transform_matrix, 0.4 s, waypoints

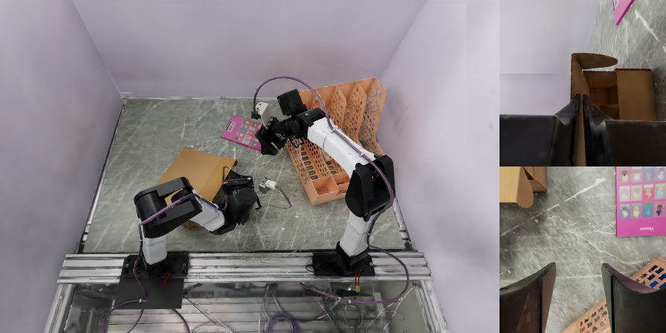R 378 -52 166, 27 60 -75, 91 -42 -1, 55. L 299 82 121, 99 5 -12, -11 -15 -98, 5. Camera -186 43 943, 52 -4 -85, -1 -100 4
right matrix: 0.325 0.905 0.273 0.378 0.681 -0.424 0.597 -0.052 0.656 -0.008 -0.754 0.166; gripper: 0.055
left matrix: 0.067 -0.110 0.992 0.299 -0.988 -0.147 0.051 0.082 0.141 -0.983 -0.119 0.121; gripper: 0.005

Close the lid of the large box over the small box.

right matrix: 0.326 0.905 0.272 0.377 0.680 -0.424 0.598 -0.052 0.657 -0.010 -0.754 0.166; gripper: 0.056
left matrix: 0.062 -0.064 0.996 0.297 -0.993 -0.101 0.056 0.077 0.097 -0.993 -0.070 0.108
